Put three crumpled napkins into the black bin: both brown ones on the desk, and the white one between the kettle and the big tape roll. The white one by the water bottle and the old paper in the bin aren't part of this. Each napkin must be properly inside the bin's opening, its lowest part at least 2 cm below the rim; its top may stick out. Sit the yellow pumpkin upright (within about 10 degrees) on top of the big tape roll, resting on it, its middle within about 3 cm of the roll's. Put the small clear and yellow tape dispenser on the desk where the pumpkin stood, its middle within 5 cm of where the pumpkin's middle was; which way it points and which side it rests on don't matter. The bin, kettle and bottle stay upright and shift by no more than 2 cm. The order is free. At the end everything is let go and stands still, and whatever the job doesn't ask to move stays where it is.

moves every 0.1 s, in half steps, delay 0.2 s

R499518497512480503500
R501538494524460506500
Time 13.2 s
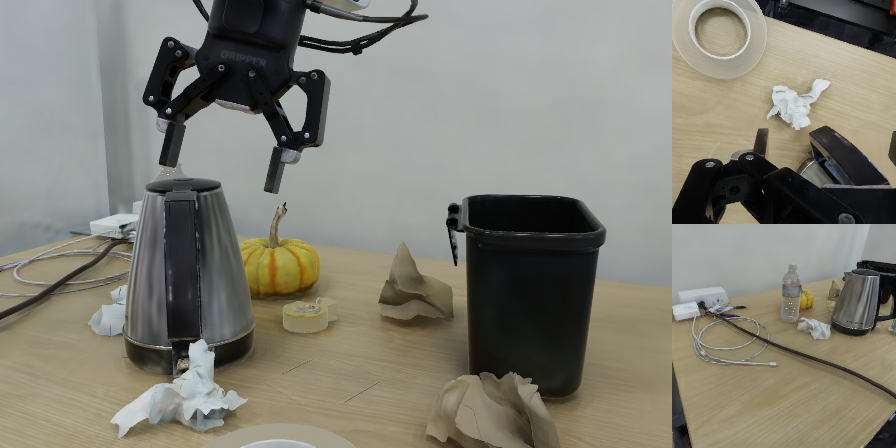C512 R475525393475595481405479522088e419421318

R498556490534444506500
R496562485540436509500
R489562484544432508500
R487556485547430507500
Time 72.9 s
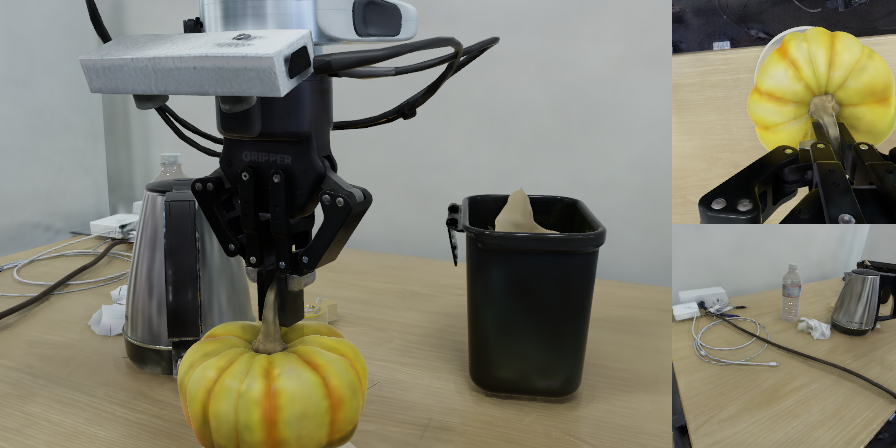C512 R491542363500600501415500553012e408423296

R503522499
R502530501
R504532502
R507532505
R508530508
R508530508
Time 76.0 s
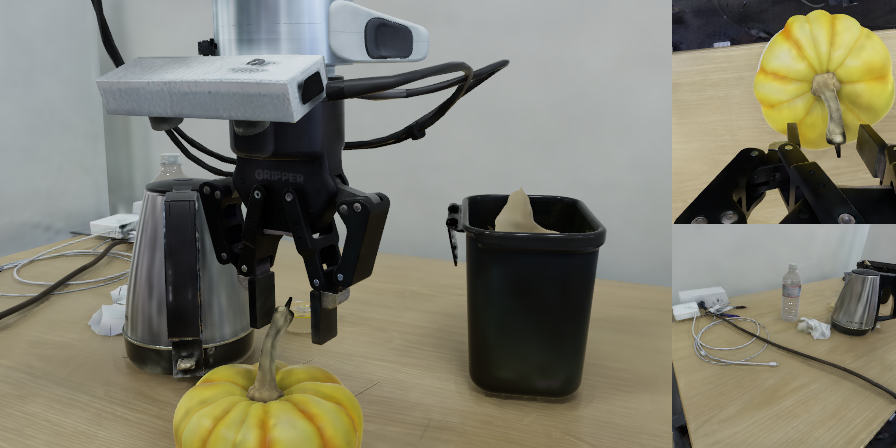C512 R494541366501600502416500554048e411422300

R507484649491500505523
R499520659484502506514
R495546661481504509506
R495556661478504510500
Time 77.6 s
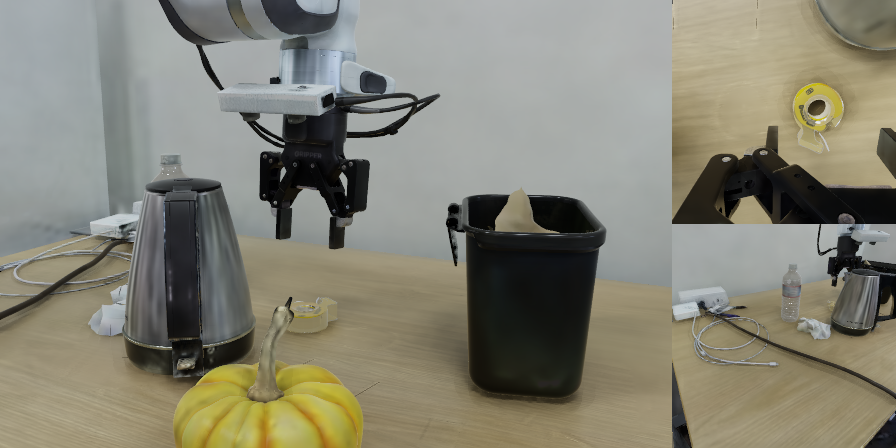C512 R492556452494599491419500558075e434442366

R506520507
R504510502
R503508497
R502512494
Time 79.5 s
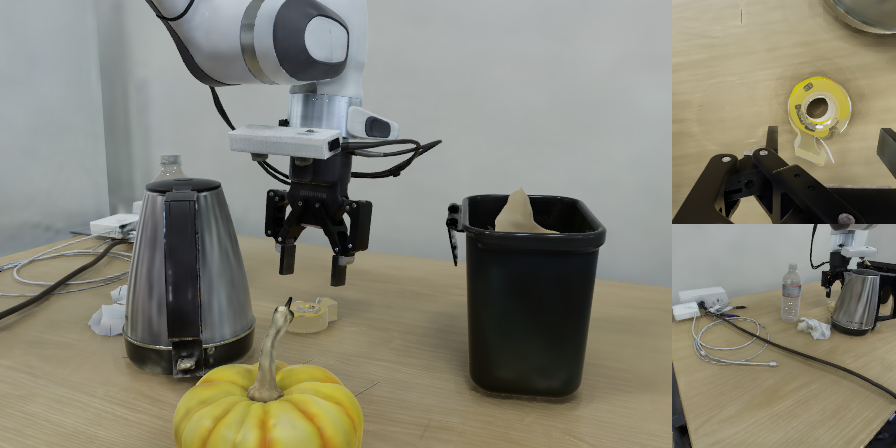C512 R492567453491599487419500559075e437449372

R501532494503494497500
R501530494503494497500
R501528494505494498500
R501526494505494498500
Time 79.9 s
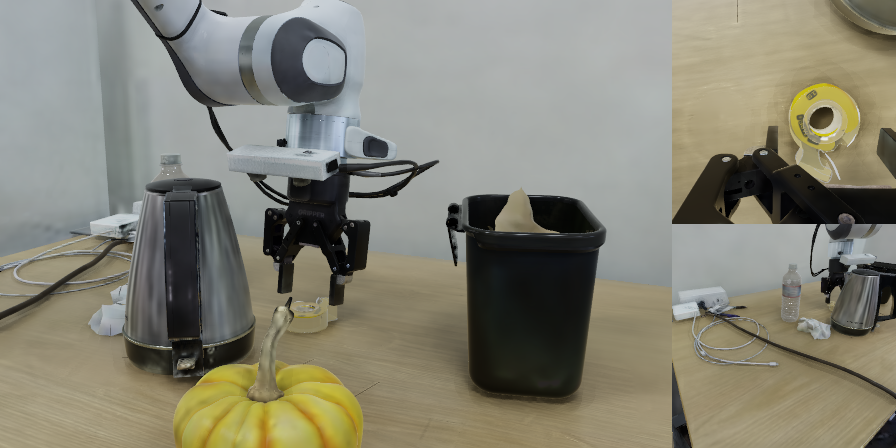C512 R492571453491599487419500558075e437451373

R499526493505494498500
R499524493505494498500
R500520496505494498500
R500514496504494500500
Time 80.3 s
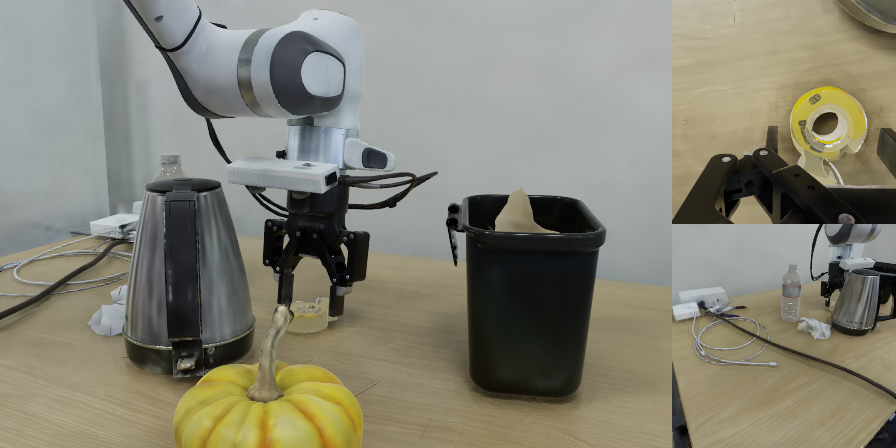C512 R492574452491599487419501558075e438452374

R500508496504494500500
R502506496504494500500
R502504496504494500500
R501504498504494500460
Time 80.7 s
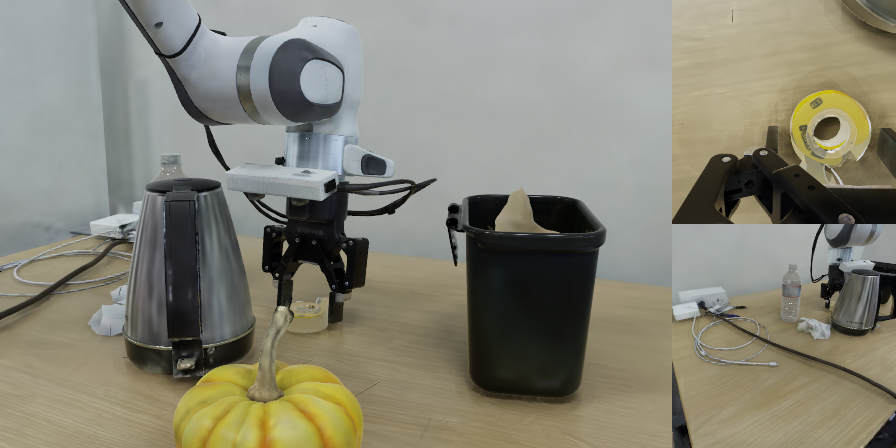C512 R492576452491599487419501558075e438452374

R499504497504496500460
R499502497503498499460
R497500497503498499460
R497496497500500500460
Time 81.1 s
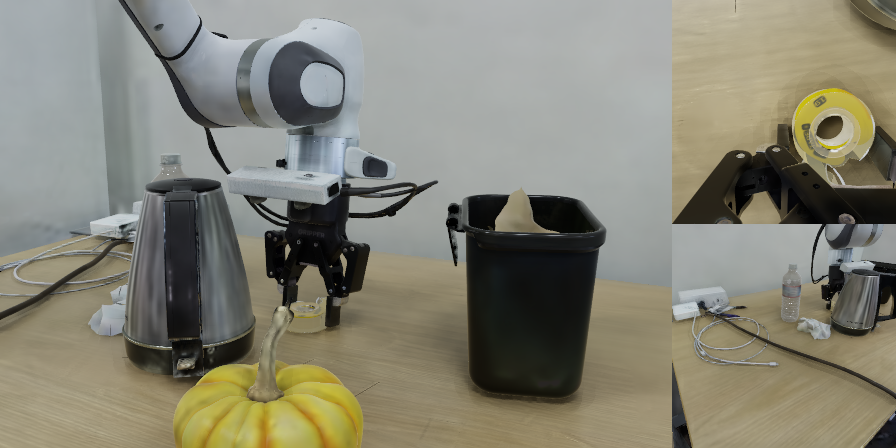C512 R492577452492599488418500557053e438452374

R497496497500500500460
R497496497500500500460
R497496497
R497496497
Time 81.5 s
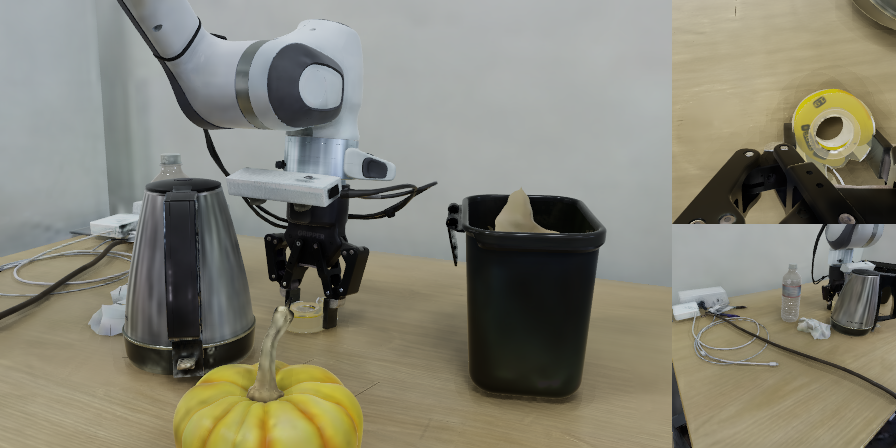C512 R492576452492599489417500556053e438452374

hold
hold
hold
hold
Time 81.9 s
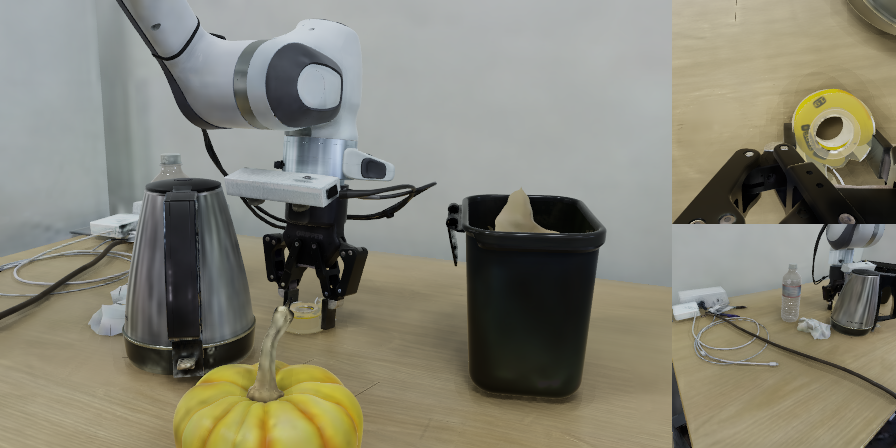C512 R492576452492599489417500556053e438451374

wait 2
R500474509500504500490
R499446517500510500490
R482424556500524500490
R466410592498536499490
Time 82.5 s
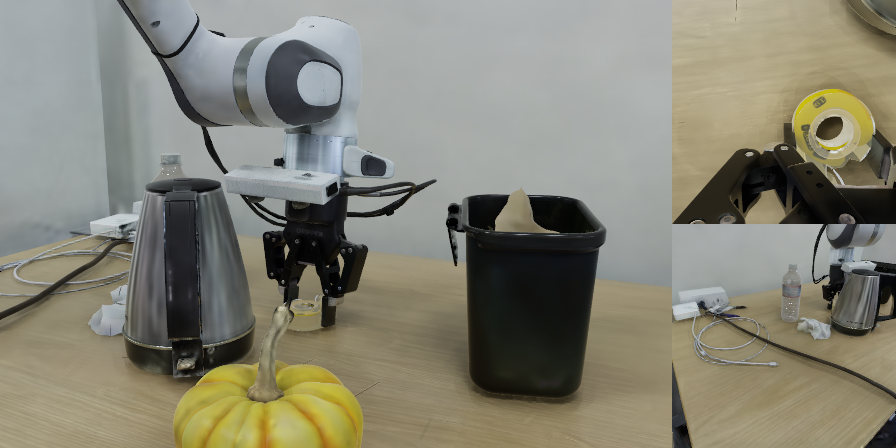C512 R492574452492599490417499556053e437451373

R452428625496544500490
R446456644496546500490
R453498643494544499490
R464534637494542499490
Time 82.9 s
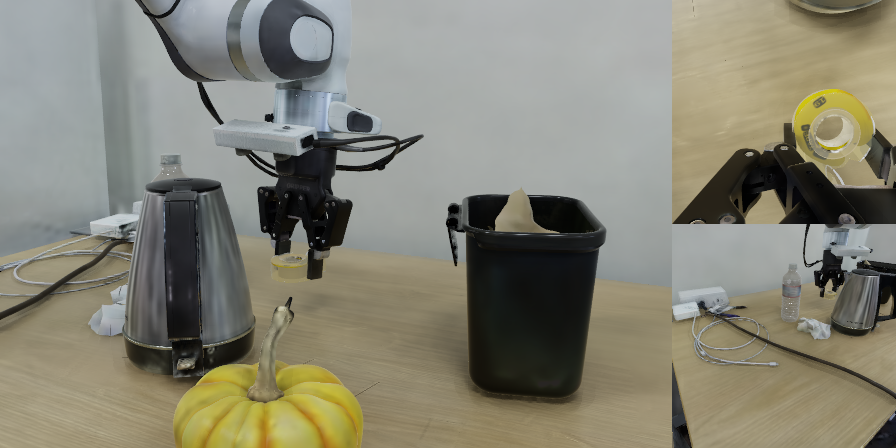C512 R485560466490599493428498570053e435452375

R478564617492538499490
R485578600493534501490
R492582573494528499490
R495578552494524499490
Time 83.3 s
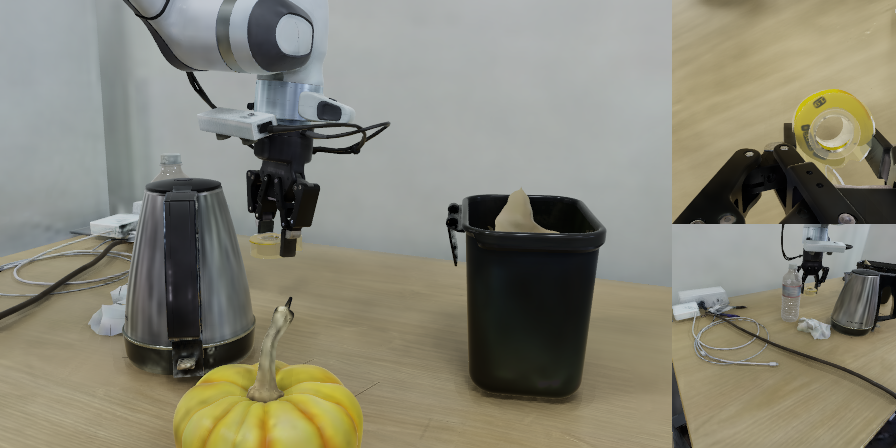C512 R479564482489599494442498581053e435462382

R497564531494518499490
R498550521496512500490
R497532516496508500490
R498520514496506498490
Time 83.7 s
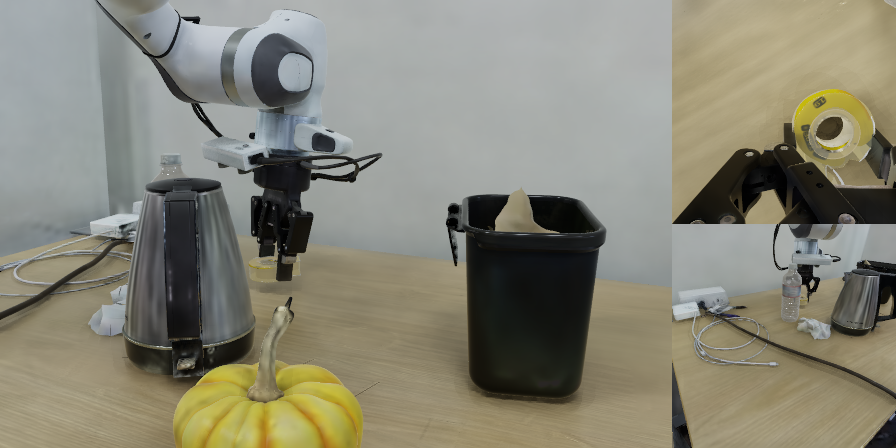C512 R478573487488599494448499585053e436471387

R499514513496506498490
R500512511496506498490
R499514508496506498490
R499514508496506500490
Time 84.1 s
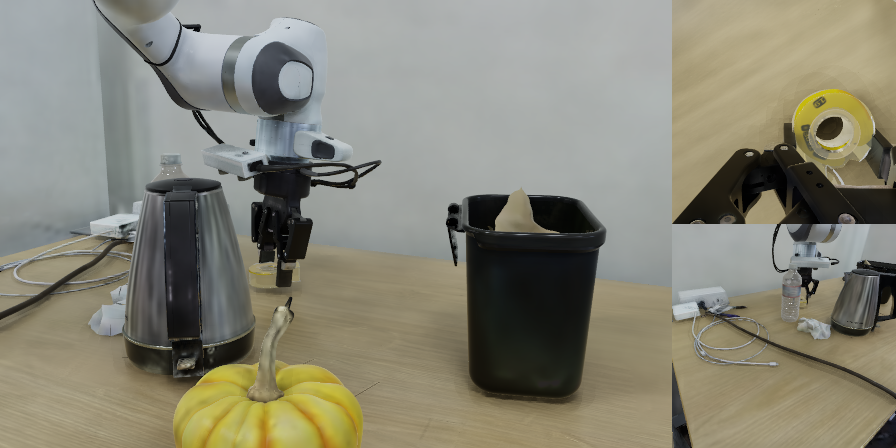C512 R478574487488599494448499586053e436473388

R499512508
R500506509
R502498510
R504494506
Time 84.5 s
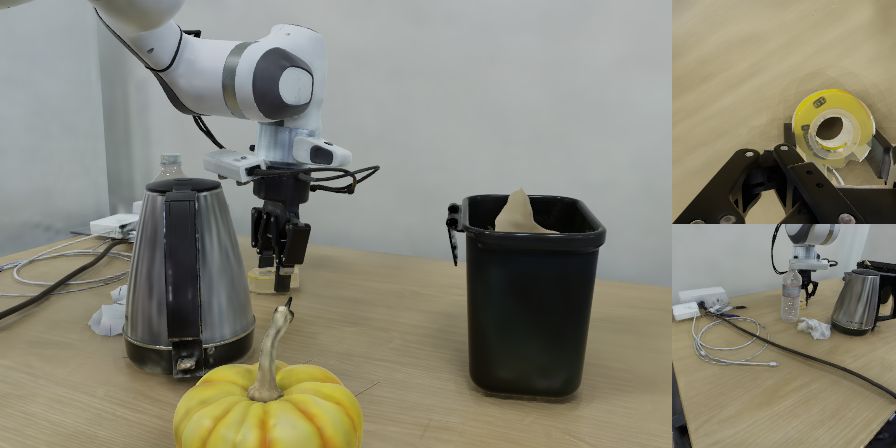C512 R477576488487599493450500587053e436475388

R504494502
R505496498
R504498495
R503498497
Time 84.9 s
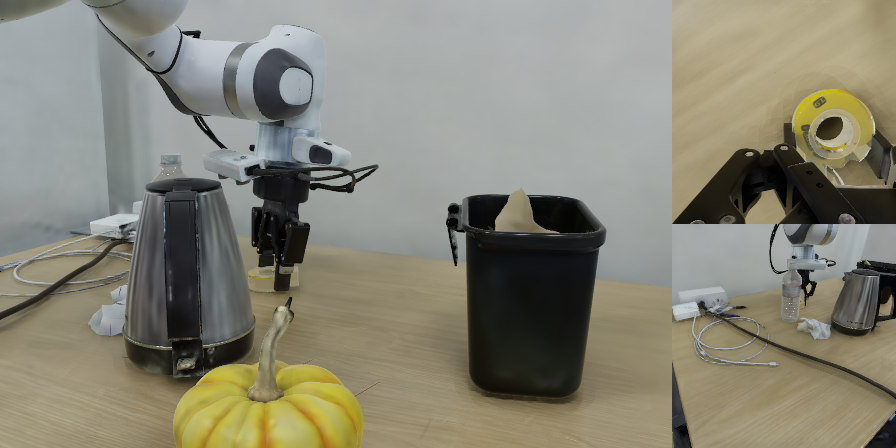C512 R478576489488599493451500587053e436477389

R502500496
R499500497
hold
hold
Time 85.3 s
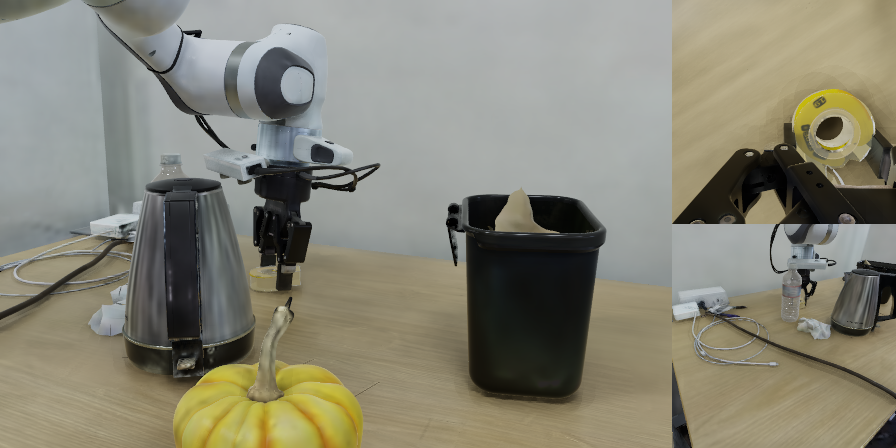C512 R478576489488599493451500587053e436477389

R499500497500500500522
R499500497500500500522
R499500497500500500522
R499500497500500500515
R499500497500500500506
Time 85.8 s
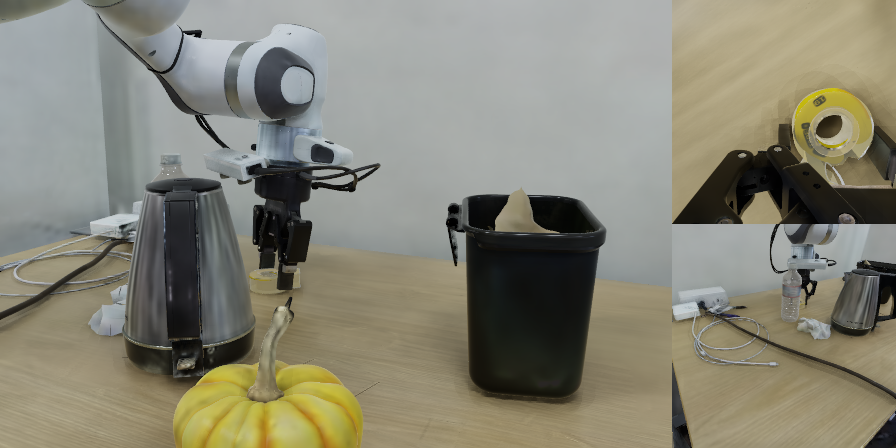C512 R478576489488599493451500587069e436477389

hold
hold
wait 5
R505448504
R510400507
